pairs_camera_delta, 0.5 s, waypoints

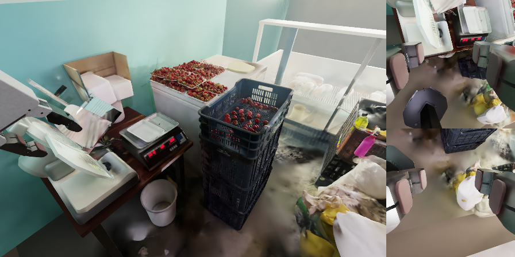R 518 143 369, 1 55 84, 78 -52 34, 101. L -399 29 547, 4 34 94, 78 -60 18, 102. Base. Camera 874, -1 -78 -62

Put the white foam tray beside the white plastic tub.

L: position x=+32 y=+22 z=+31 rotation rx=-4.2 ry=-3.3 rz=+1.2 | base forward=+0 left=+0 turn_left=+0.1
